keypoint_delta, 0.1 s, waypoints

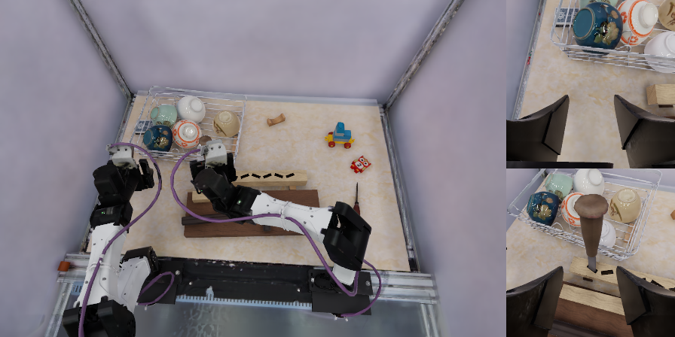R -132 761 399, -31 32 90, 95 9 29, 71. L -368 812 406, -3 45 89, 100 -1 4, 60. Camera 987, 0 89 46, 100 0 0

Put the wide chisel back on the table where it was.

R489497506513504508507502498 L487499510481492511474496491
